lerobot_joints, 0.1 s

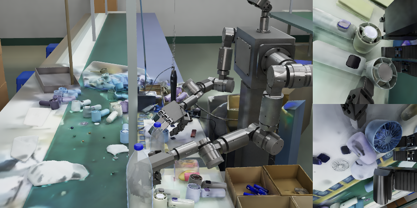R joints -85 99 -146 86 140 19 5, 459 -13 41, 30 -21 -93, -91 -36 -21, 74, tips -60 -51 146, -80 -135 144, -56 -154 142, -6 -90 64. L joints -90 -99 -119 89 -33 -1 -121, 559 510 43, -3 5 -100, 62 78 2, 41, tips -59 83 128, -66 139 126, -32 136 121, -11 105 33. Camera 598 1772 865, -5 -94 -35, -100 6 0
{"right_j1.pos": -84.8, "right_j2.pos": 98.6, "right_j3.pos": -146.2, "right_j4.pos": 85.7, "right_j5.pos": 140.1, "right_j6.pos": 18.7, "right_j7.pos": 4.6, "right_grip.pos": 59, "right_thumb_x.pos": -59.8, "right_thumb_y.pos": -51.0, "right_thumb_z.pos": 145.6, "right_index_x.pos": -80.0, "right_index_y.pos": -134.8, "right_index_z.pos": 144.2, "right_middle_x.pos": -56.0, "right_middle_y.pos": -153.8, "right_middle_z.pos": 142.2, "right_ring_x.pos": -5.6, "right_ring_y.pos": -90.1, "right_ring_z.pos": 64.1, "left_j1.pos": -89.8, "left_j2.pos": -98.7, "left_j3.pos": -118.5, "left_j4.pos": 88.9, "left_j5.pos": -32.5, "left_j6.pos": -1.5, "left_j7.pos": -121.5, "left_grip.pos": 32, "left_thumb_x.pos": -58.7, "left_thumb_y.pos": 82.6, "left_thumb_z.pos": 127.6, "left_index_x.pos": -65.9, "left_index_y.pos": 138.5, "left_index_z.pos": 125.7, "left_middle_x.pos": -32.0, "left_middle_y.pos": 135.7, "left_middle_z.pos": 120.7, "left_ring_x.pos": -11.0, "left_ring_y.pos": 104.8, "left_ring_z.pos": 32.7}

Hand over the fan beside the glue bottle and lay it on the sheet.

{"right_j1.pos": -84.8, "right_j2.pos": 98.6, "right_j3.pos": -146.2, "right_j4.pos": 85.7, "right_j5.pos": 140.1, "right_j6.pos": 18.7, "right_j7.pos": 4.6, "right_grip.pos": 61, "right_thumb_x.pos": -59.6, "right_thumb_y.pos": -51.4, "right_thumb_z.pos": 145.4, "right_index_x.pos": -79.9, "right_index_y.pos": -134.6, "right_index_z.pos": 144.2, "right_middle_x.pos": -55.8, "right_middle_y.pos": -153.5, "right_middle_z.pos": 142.1, "right_ring_x.pos": -5.6, "right_ring_y.pos": -90.1, "right_ring_z.pos": 63.9, "left_j1.pos": -89.8, "left_j2.pos": -98.6, "left_j3.pos": -118.5, "left_j4.pos": 88.8, "left_j5.pos": -32.6, "left_j6.pos": -1.4, "left_j7.pos": -121.5, "left_grip.pos": 0, "left_thumb_x.pos": -57.9, "left_thumb_y.pos": 82.3, "left_thumb_z.pos": 127.6, "left_index_x.pos": -65.9, "left_index_y.pos": 138.6, "left_index_z.pos": 125.7, "left_middle_x.pos": -32.2, "left_middle_y.pos": 136.5, "left_middle_z.pos": 121.1, "left_ring_x.pos": -11.1, "left_ring_y.pos": 104.8, "left_ring_z.pos": 32.2}
